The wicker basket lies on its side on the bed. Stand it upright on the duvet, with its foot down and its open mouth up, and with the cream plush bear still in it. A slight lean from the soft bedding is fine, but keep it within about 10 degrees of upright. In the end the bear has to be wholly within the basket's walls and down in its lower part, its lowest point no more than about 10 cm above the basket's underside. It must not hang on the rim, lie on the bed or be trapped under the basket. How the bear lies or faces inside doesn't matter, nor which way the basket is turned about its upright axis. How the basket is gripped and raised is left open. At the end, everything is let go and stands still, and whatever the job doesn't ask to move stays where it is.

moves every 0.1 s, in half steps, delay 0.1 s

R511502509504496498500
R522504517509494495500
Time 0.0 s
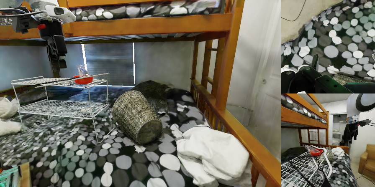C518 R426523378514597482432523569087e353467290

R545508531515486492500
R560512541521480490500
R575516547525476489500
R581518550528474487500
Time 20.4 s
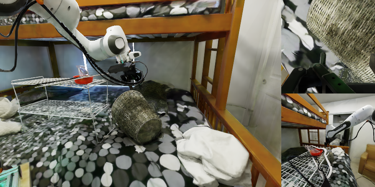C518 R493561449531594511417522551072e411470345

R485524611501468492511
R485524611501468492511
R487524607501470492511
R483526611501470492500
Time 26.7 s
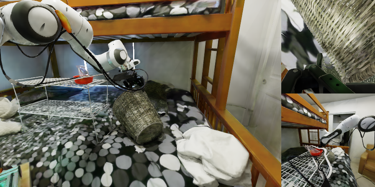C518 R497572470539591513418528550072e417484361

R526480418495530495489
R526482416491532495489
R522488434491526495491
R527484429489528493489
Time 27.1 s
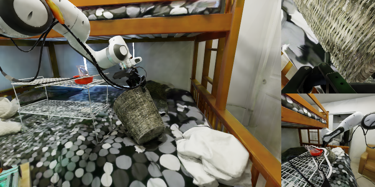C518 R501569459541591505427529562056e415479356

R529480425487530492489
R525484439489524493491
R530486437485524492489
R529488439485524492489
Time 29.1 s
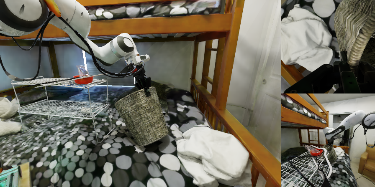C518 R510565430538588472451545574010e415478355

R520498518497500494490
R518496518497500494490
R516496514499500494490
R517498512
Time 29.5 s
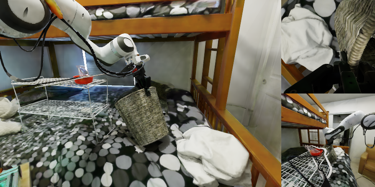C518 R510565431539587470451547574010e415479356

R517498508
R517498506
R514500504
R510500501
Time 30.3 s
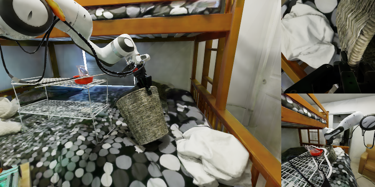C518 R512564433541586470452548574011e416481357

hold
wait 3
R497492490506500503490
R494482481509500507490
R489470460518500514490
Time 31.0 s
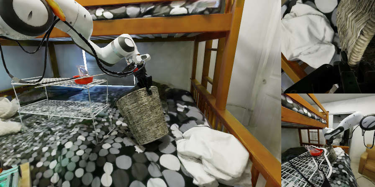C518 R513564432541586470453548574011e417480357

R479458443526498521490
R465460421533496528490
R451462404536494533490
R439466420531494528490
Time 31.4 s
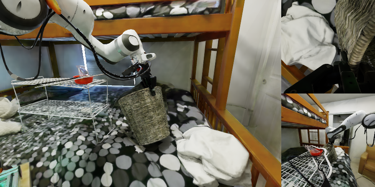C518 R517563425535591479452537580010e417476351

R427472421531492526490
R421478422533492526490
R421482434531492526490
R424482425531492526490
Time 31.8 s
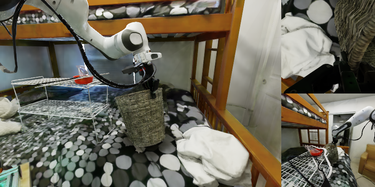C518 R515562413524597491449521583010e414469340

R427482419533494524490
R431482423534494522490
R433486420532494520490
R433490418532494520490
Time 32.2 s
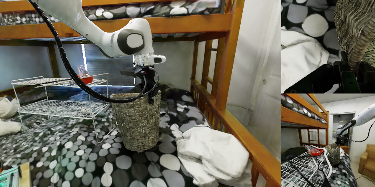C518 R511564401514599502447506585010e410465331

R434492428530494518490
R436500432530494516490
R437508434531494514490
R443502455525496511490
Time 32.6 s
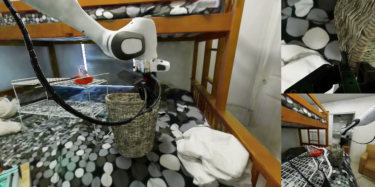C518 R508567387506599511447494585010e407462325

R446508461523496509490
R449508472521496509490
R454502484521496507490
R457502491520496504490
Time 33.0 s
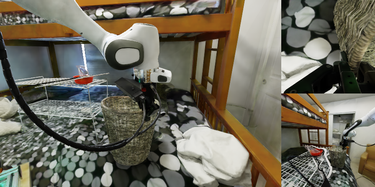C518 R505573379501599516447487584010e405461322

R462500499518496502490
R463498506516496502490
R465498508514498502490
R465502510514498504490
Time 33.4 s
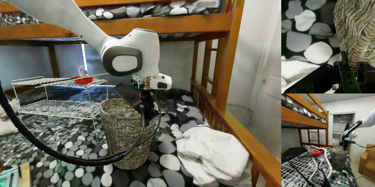C518 R504577376501598518447485583010e405461321

R464508512512498503490
R466510512512498503490
R466516512512498503490
R466522514510498503490
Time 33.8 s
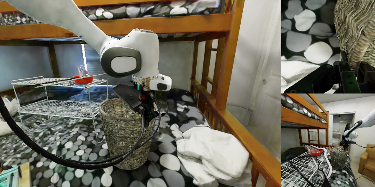C518 R504577375501598519447485583010e405461321

R464524514509498505490
R464522516509498505490
R464522516509498505490
R464522516509498505490
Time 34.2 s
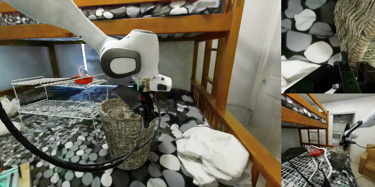C518 R504577375502598520447484583010e405461321

R464522516507498505490
R464520516507498505490
R464520518507498505490
R464520518507498505490
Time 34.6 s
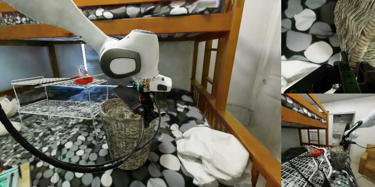C518 R504577375502598520447484583010e405461321

R464520518507498505490
R464520518507498505490
R464520518507498505490
R464520518507498505490
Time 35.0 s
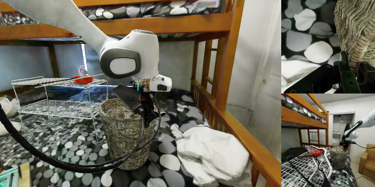C518 R504577375502598520447484583010e405461321

R464520518507496505490
R464520518507498505490
R464520518507498505490
R464520518507498505490
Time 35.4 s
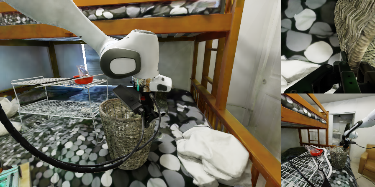C518 R504577375502598520447484583010e405461321

R464520518507498505490
R464520518507498505530
R464520518507498505530
R464520518507498505529
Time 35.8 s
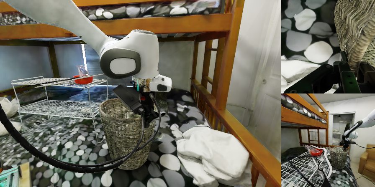C518 R504578375502598520447484583015e405461321

R470512517507498505520
R476502515508496503511
R485494510506496501500
R492490503
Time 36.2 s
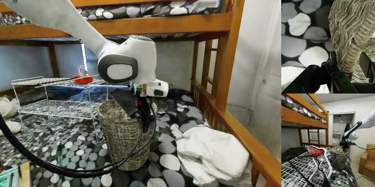C518 R501581377499598522447481583040e405461321

R496490500
R496490498
R497492496
R497494496
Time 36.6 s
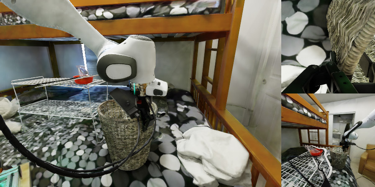C518 R500580377500597523446480582040e404461321

R498498498
hold
R500486496500500502512
R501468490500500502512
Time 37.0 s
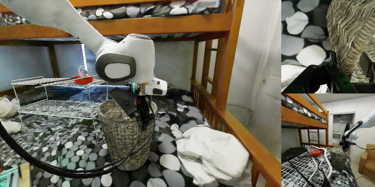C518 R500580377500597524446480582041e403461320

R500440484500500502527
R499418478498500502517
R493396475498500502524
R487382472496500502515
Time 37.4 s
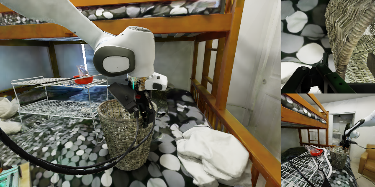C518 R499573376500597525446479581066e400460317

R477374469494502503512
R472370466492504503506
R462370465491504505509
R456370465489506505500
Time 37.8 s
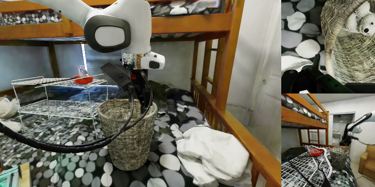C518 R495555373499596526444477580083e391458310

R453384468489506505500
R455396470487506505500
R462422477488506503500
R474442481488506503500
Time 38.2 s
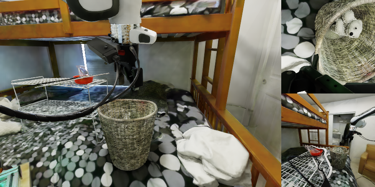C518 R487538370496596526445476580087e382458303

R490468483488506503500
R502484484488506503500
R510494485488506501500
R514496488488506501500
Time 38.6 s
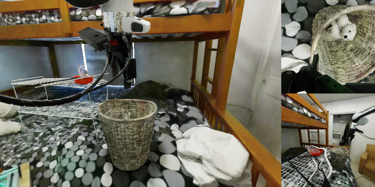C518 R483533370495597526445476580087e378459301

R514496488490508501500
R514496488490508501500
R513496491490506501500
R513496495494504501500
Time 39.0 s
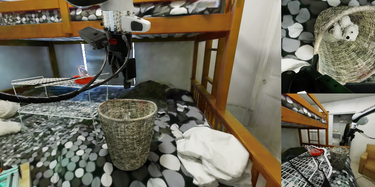C518 R483533368496597523446478581087e378459301

R510500501
R508502501
R504502500
hold
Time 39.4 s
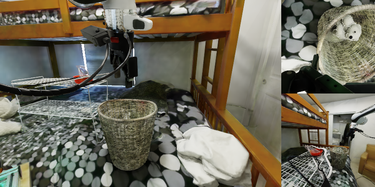C518 R484532368496598521448480583086e379458303

hold
hold
hold
hold
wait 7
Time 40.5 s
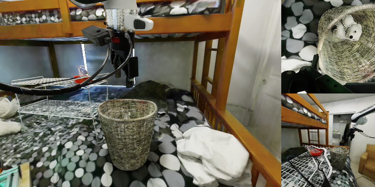C518 R485532368496598521448480583086e379458303

hold
hold
R498504500
R498504500
R498504500
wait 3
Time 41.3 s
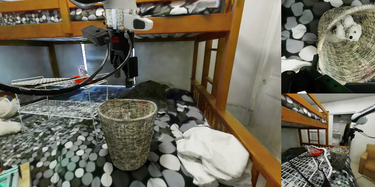C518 R484532368495598521448480583086e379458303

hold
hold
hold
hold
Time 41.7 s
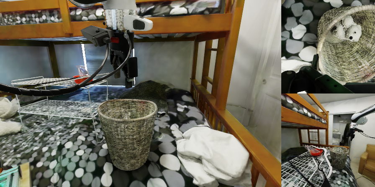C518 R484532368495598521448480583086e379458303

hold
hold
hold
hold
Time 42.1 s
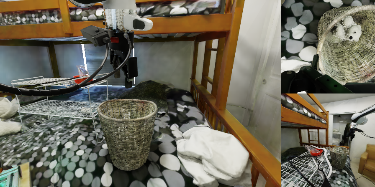C518 R484532368495598521448480583086e379458303

done
